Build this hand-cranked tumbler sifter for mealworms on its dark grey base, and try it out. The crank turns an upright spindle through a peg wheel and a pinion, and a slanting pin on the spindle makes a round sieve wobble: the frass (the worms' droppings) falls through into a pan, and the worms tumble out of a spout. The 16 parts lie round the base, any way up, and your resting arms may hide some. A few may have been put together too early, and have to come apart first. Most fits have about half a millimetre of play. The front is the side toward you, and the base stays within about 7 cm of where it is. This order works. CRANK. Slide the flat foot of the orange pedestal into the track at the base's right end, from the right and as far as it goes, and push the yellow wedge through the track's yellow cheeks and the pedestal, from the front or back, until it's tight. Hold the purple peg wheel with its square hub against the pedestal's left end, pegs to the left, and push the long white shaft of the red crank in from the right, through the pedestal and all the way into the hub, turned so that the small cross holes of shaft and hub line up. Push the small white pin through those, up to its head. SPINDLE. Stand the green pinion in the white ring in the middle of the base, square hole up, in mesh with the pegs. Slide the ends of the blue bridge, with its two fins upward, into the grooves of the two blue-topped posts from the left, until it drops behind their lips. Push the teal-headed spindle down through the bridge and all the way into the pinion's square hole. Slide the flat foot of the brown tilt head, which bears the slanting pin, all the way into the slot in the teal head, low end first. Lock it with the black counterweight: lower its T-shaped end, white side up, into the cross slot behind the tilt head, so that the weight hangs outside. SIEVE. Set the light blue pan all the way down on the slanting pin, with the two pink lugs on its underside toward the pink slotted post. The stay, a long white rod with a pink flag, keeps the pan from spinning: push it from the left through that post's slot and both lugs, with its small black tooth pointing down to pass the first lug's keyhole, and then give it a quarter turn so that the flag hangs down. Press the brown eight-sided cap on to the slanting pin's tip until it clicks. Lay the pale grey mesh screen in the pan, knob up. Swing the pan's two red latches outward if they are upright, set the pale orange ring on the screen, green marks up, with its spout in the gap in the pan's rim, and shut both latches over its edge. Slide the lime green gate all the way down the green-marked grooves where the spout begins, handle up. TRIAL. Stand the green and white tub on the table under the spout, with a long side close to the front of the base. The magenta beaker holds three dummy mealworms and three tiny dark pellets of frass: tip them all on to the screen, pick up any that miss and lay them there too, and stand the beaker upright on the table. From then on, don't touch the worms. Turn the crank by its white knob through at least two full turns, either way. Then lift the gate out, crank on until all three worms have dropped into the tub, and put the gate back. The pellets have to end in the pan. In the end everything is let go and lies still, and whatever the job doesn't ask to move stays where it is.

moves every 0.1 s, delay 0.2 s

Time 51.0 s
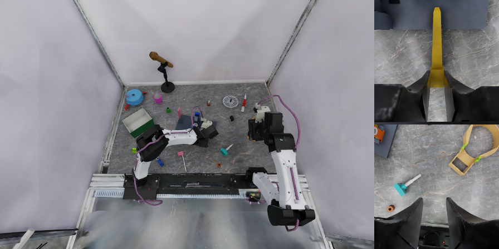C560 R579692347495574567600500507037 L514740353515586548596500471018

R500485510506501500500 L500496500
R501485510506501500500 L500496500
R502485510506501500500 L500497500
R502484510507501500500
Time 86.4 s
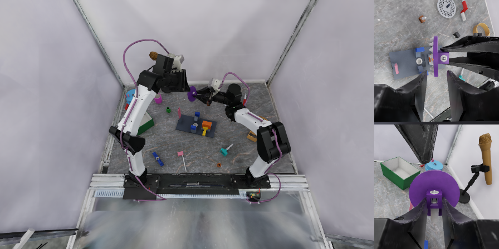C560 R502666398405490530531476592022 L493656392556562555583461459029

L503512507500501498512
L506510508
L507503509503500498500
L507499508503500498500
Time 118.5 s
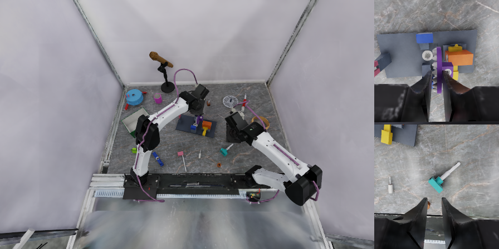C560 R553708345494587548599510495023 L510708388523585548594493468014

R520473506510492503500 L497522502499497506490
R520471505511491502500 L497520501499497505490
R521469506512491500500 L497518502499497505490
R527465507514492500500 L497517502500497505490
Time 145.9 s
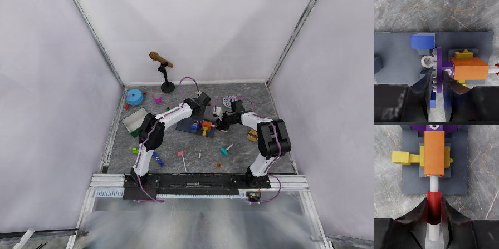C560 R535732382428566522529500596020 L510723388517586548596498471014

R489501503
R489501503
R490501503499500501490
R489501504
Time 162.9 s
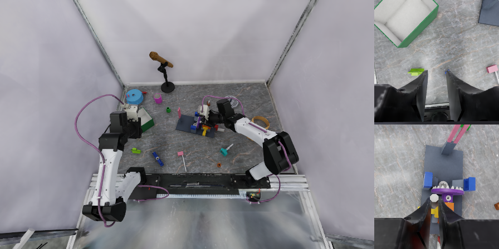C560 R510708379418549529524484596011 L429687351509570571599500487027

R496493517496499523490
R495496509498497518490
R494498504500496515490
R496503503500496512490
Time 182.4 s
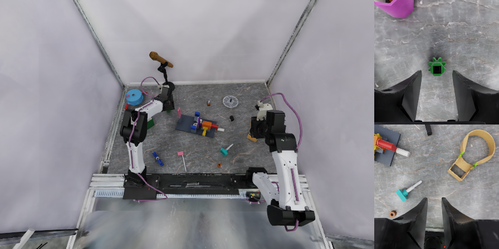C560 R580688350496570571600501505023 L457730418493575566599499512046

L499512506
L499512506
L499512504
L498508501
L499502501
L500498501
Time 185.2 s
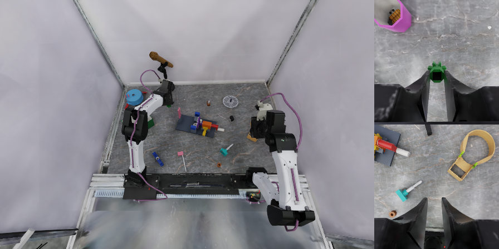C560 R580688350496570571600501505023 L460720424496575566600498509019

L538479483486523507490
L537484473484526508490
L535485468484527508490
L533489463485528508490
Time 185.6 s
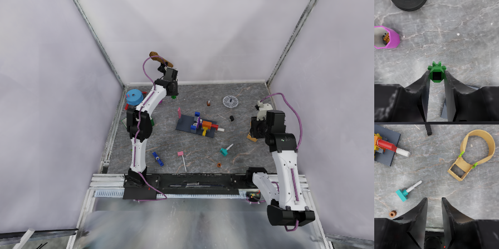C560 R580688350496570571600501505023 L471704428505575566600500492020

L532492459485529508490
L530498457486530508490
L530502457486531507490
L528507457487531507490
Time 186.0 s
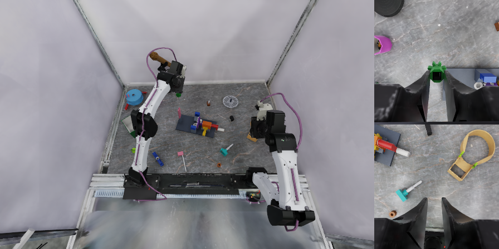C560 R580688350496570571600501505023 L480695422517580558594504467020

L527508458488532506490
L526512460489532505490
L527512462490532504490
L526515464491532503490
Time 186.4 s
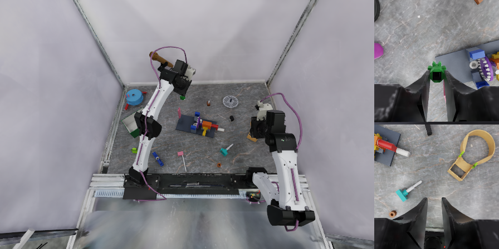C560 R580688350496570571600501505023 L487692413527584546582505442020

L526516464491532502490
L527520467493532501490
L527522470494532499490
L525524472495533498490
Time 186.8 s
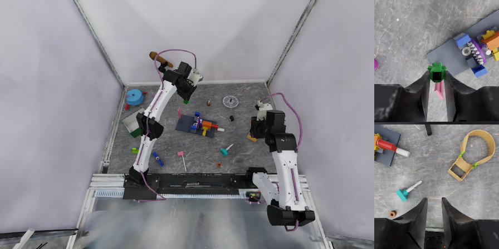C560 R580688350496570571600501505023 L493694405536587533563504422020

L525515475498533494490
L524511477501533491490
L522511476501532490490
L517513476502532488490
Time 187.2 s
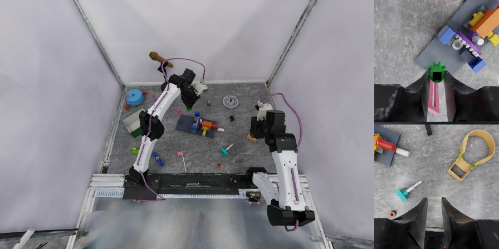C560 R580688350496570571600501505023 L497706399541590515539497408020

L514515478503531486490
L510519477503530485490
L508521477504528484490
L508519480505524483490
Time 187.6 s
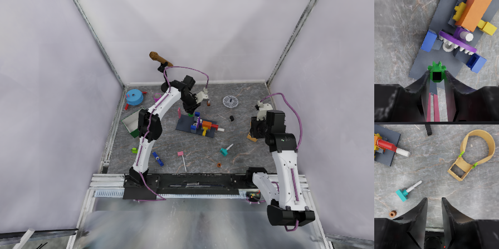C560 R580688350496570571600501505023 L499715393549587500512493401020

L507516482505521484490
L509504487505515486490
L514499487504512488490
L516496485503509490490
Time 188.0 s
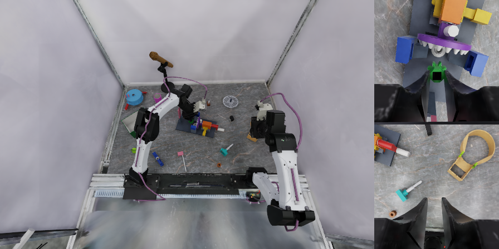C560 R580688350496570571600501505023 L498726387555583490491494401020

L516496483501508491490
L513498482499505493490
L513498482497504494490
L512499481496503495490
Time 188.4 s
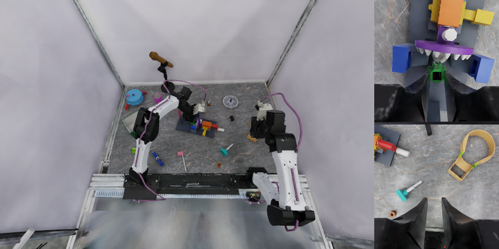C560 R580688350496570571600501505023 L500729388559580490485499401020

L510495484497503496490
L508494487498503496490
L507492490498503496490
L507491492499503495490
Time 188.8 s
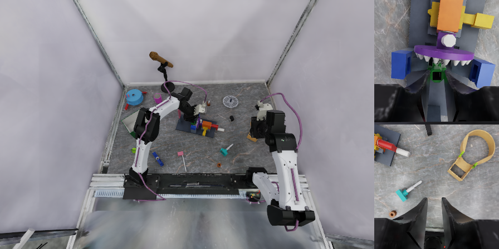C560 R580688350496570571600501505023 L501729387560579489483500401020

L507491492499503495490
L507491491499503495490
L507491491499503495490
L508491491499503495490
L507491491499502496490
L507491491499502496490
L506492492499502496490
L505493492499502497490
L503494493
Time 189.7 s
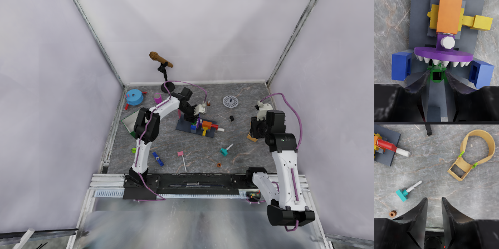C560 R580688350496570571600501505023 L502729387562578489483500402020

L501498494
L499502495
L498504496
L497504498
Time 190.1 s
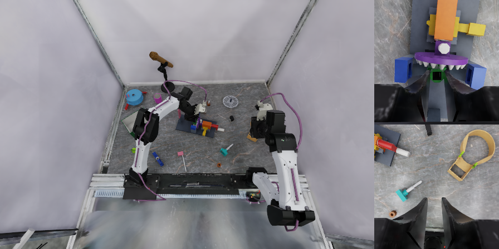C560 R580688350496570571600501505023 L504726386564576488481501402020

L498503499
L498503499
L498503499
L498503499
L499503500
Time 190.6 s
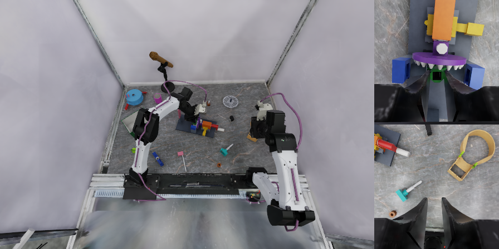C560 R580688350496570571600501505023 L504727385564576488481500402020

L499502500
L499502501
L499502501
L500502501
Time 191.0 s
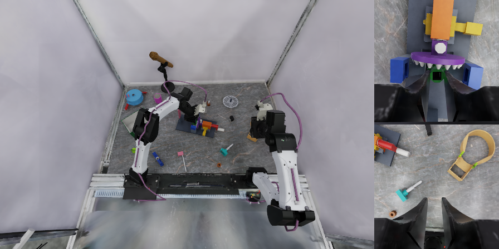C560 R580688350496570571600501505023 L503727385564576487481499402020

L500502501
L500502502
L500502501
L500505501
L500508501500499501490
L500510501
L500512502501499502490
L500515502501499503490
L500514502501499503490
L501511501500499501490
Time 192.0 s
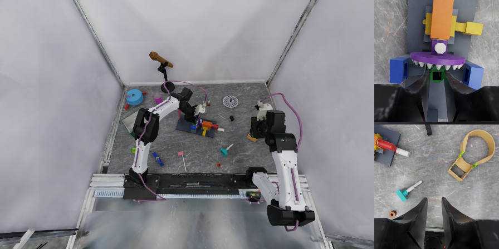C560 R580688350496570571600501505023 L504727385564576487481500402020

L502508500499500500490
L501508500
L501507500
L501507500
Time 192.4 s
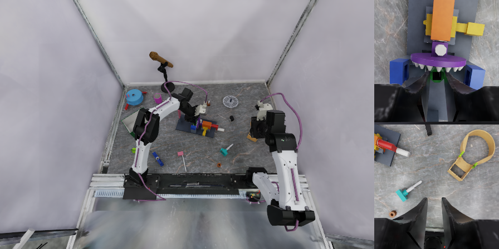C560 R580688350496570571600501505023 L504728385563576488480501402020

L501507500
L501507500
L501507500
L501507500
L501507500
L501504500
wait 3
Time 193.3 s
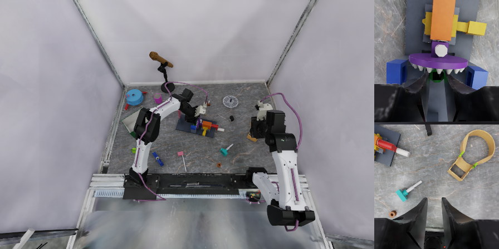C560 R580688350496570571600501505023 L504730385563577487480500402020

L502497498500500498490
L503494497
L503494497500500497490
L502495498500500498490
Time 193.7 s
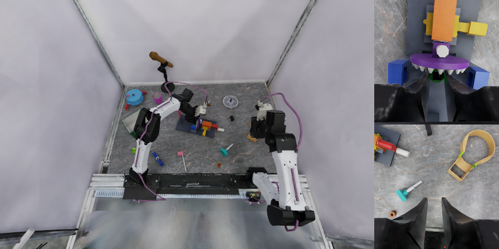C560 R580688350496570571600501505023 L504730385563577488481500402020

L500498499500500499490
L500498499
L500498499
L500498499
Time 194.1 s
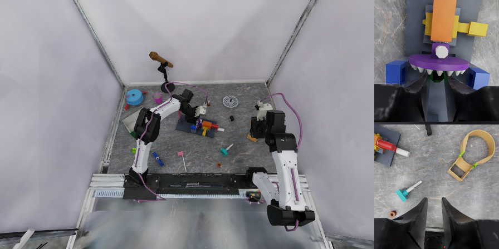C560 R580688350496570571600501505023 L504730385563576488481500402020

L500498499
L500497499
L500497499
L500497499
L500497499
L500497499
L500497500
L500496500
L500496500
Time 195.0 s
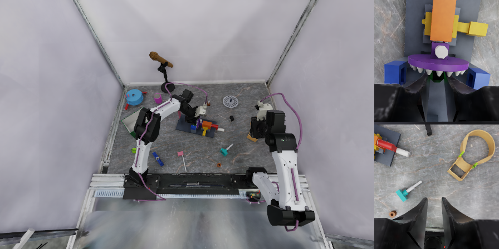C560 R580688350496570571600501505023 L504731385564576487481500402020

L500496500
L500496500
L500497500
L500497500
L500497500
L499497500
L499497500
L499497500
L500497500
L500497500
L499497500
L499498500
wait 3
L499503500
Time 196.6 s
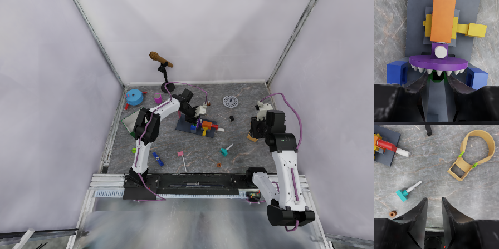C560 R580688350496570571600501505023 L505730385564576488481501402020

L499504500499499501490
L499504500
L499504500
L499504500
L499504500
L500503500
L500503500
L500504501
L500505501
L500507501
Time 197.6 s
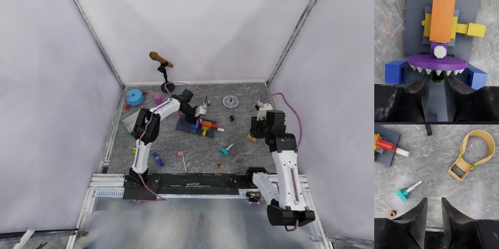C560 R580688350496570571600501505023 L504730385564576487481500402020

L500509501
L500511502
L500512503
L500512503
L499512503
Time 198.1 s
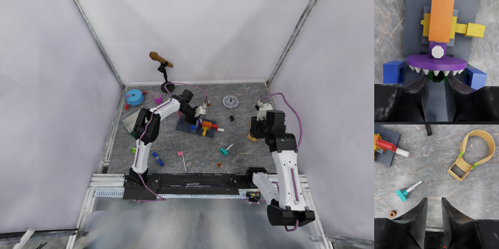C560 R580688350496570571600501505023 L505730384564576487481499402020

L500500500500500500490
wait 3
L500498500
L500495501
L501492501
L501489502501500500490
L501487502
L500489504502501501490
L499491506503502502490
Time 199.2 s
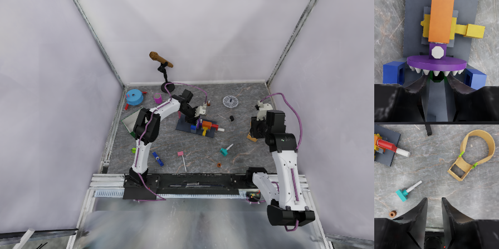C560 R580688350496570571600501505023 L505730384565575487482499402020

L499495506503502502490
L499499506503502502490
L499504505503502502490
L498507505503501502490
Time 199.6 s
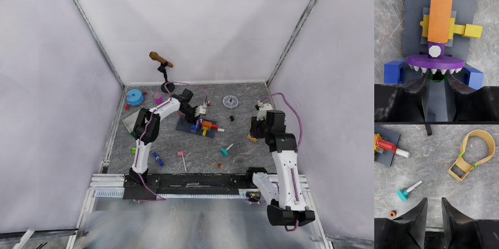C560 R580688350496570571600501505023 L504729384564576486481498402020

L498509504503501502490
L499506505502501501490
L500503505502500501490
L500501505
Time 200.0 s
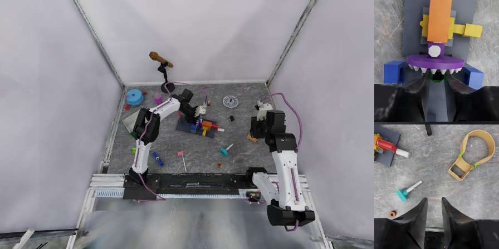C560 R580688350496570571600501505023 L504729384564576486481498402020

L501501504
L500501505
L500501505
L500501505
L500501505
L500501505
L500501505
L500501505
L501500504
L501501503
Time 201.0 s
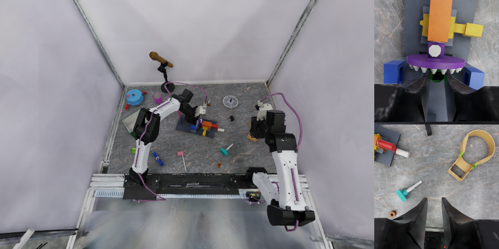C560 R580688350496570571600501505023 L504729384564576487481499402020

L500503501
L500504500
L500504499
L500504499
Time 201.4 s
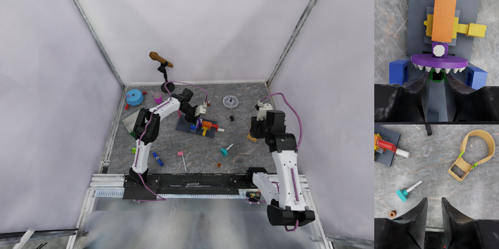C560 R580688350496570571600501505023 L504729385564576488481501402020

L500503499
hold
hold
hold
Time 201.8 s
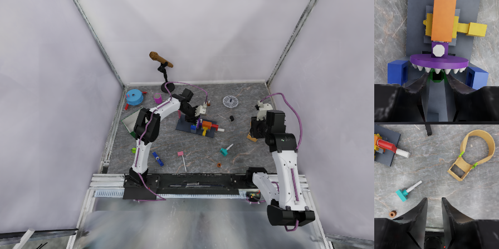C560 R580688350496570571600501505023 L504729385563576488481500402020

L500502499
L500503499
L501503499
L500503499
L500503499
L500503499
L501503499
L500503499
L500504499
L500505498
L499507498
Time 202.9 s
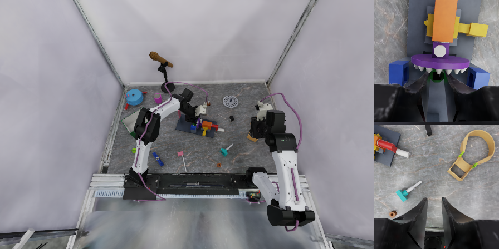C560 R580688350496570571600501505023 L505729386564576488481501402020

L499509498
L499509498
L499510498
L500500500500500500490
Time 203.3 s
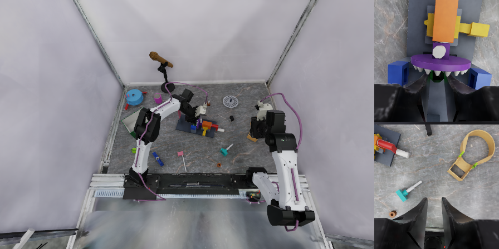C560 R580688350496570571600501505023 L505730386564576488481501402020

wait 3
L500497501
L500494501
L501492502501500499490
L501489502
L501486503
L501483503
L501482503502500498490
L499481503
L497481503501499498490
L495480503500499497490
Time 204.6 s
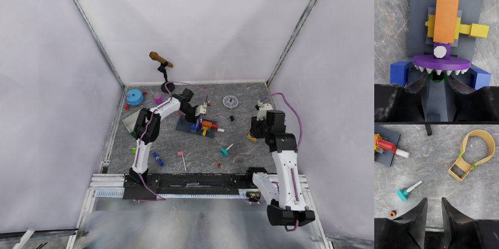C560 R580688350496570571600501505023 L505729386564576488481501402020

L496483502
L497486501500499498490
L498488502
L498491501
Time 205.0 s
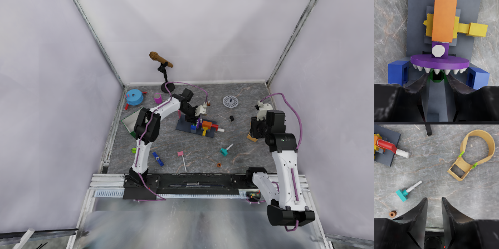C560 R580688350496570571600501505023 L504730385564576488481500402020

L497494501
L497497500499500498490
L497499500
L497498500
L498499499499500499490
L499499499
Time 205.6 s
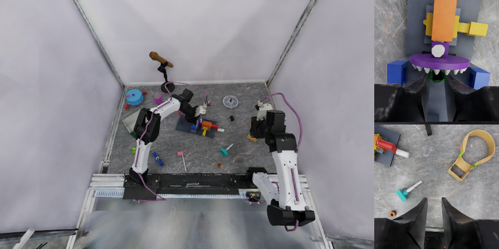C560 R580688350496570571600501505023 L504730385564576488481500402020

L498499499
L498499499
L498499499
L498499499
L498499499
L499499499
L499499499
L499499499
L499499498
L500498498
L501498498
L501498498
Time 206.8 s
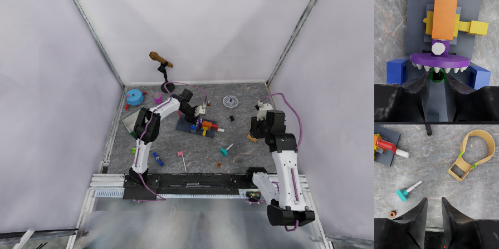C560 R580688350496570571600501505023 L504730386564576487481500402020

L501499498
L501499498
L500499498
L500499499
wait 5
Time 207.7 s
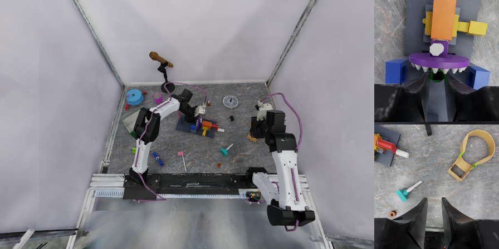C560 R580688350496570571600501505023 L504730385564575487481499402020

hold
hold
hold
hold
L501499499501500501490
L502500499
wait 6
L500501500
L500503500
L501506500
L502508500
L502509500
L501508500
